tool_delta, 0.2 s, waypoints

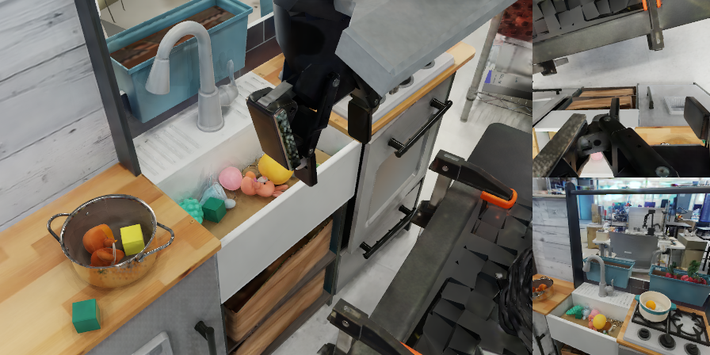R 57 328 341, 12 99 2, -74 11 -67, 62. Camera 823, 0 72 69, 100 0 0

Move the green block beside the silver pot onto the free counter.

R458537542497499517499
